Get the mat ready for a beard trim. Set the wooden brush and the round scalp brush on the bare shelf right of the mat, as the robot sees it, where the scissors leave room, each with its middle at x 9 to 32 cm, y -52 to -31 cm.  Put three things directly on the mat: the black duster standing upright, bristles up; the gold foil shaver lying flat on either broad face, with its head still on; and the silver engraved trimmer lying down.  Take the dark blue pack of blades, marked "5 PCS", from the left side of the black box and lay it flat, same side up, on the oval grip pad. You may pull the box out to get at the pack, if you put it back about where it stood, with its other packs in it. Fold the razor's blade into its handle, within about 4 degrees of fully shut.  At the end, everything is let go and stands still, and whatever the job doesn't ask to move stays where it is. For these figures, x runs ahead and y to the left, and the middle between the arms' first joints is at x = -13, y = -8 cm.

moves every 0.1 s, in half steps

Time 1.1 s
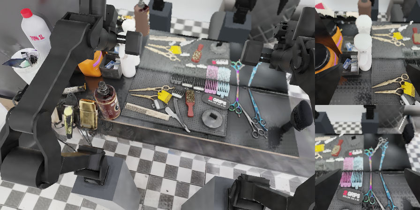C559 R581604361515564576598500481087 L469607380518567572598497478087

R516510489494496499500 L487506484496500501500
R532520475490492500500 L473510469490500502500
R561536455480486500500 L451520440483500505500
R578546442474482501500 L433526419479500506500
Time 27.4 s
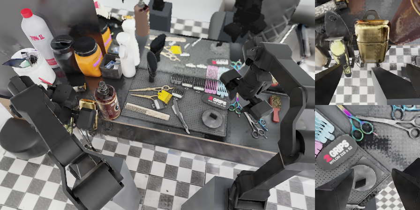C559 R570650346502600502550501413052 L432651335512590542597497478086

R393490486497556505500
R427492492499540504500
R448494494499528504500
R477498498498514502500
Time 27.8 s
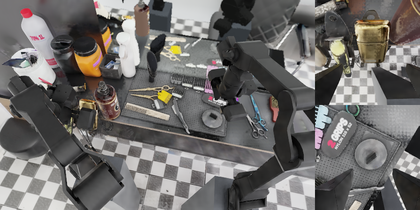C559 R554648344500600500520500402055 L432651335512590542597497478086

R492500500
hold
hold
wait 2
R500504500500512500500
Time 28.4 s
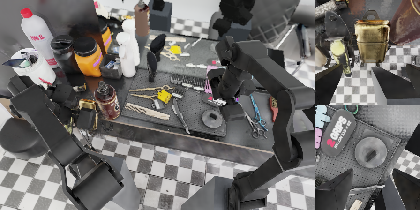C559 R553648344500600500518500402055 L432651335512590542597497478086

R500506500500524500500
R500514500500546500494
R500516500500562500494
R500520500500572502488
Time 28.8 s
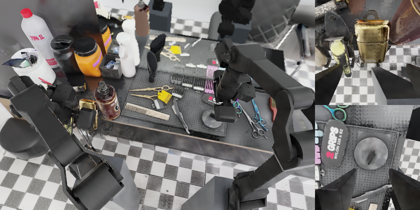C559 R554650344501600500485500401044 L432651335512590542597497478086

R500522500500576502488
R500520500500566502488
R500514500500554502496
R500516500500530500489
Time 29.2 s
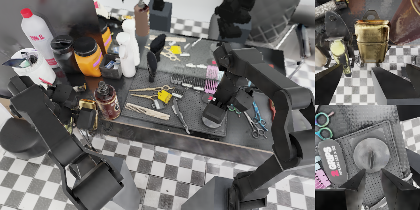C559 R554653344501600500448501414020 L432651335512590542597497478086

R500522500498514500500
R500538500
R500550500
R500548500
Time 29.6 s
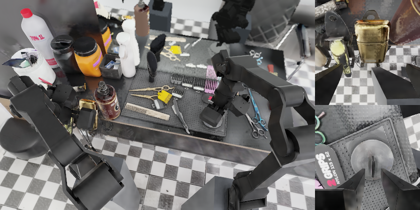C559 R554661344501600500443500418022 L432651335512590542597497478086

R500540500
R500522500500500500494
R500508500500500500494
R500502500500500500490
